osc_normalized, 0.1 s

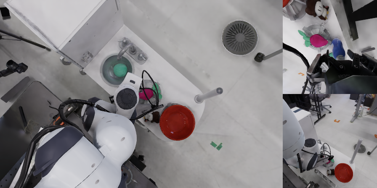R 517 69 75, 4 13 -99, -90 43 2, 77. Camera 505 -41 1289, 5 5 -100, 69 -72 0

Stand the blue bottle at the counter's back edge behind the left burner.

[0.000, 0.000, 0.000, 0.000, 0.000, 0.000, 0.18]
